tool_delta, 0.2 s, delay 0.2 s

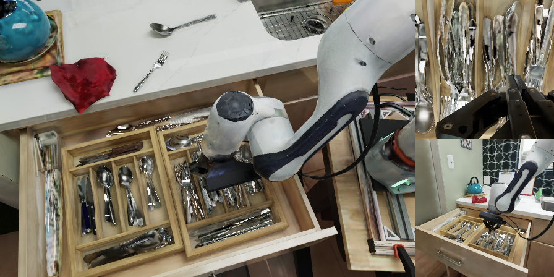R 4 810 305, -15 99 -3, -94 -15 -32, 5. Camera 708, 0 89 46, 100 0 0

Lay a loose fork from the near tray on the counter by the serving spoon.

R503490488501502499495
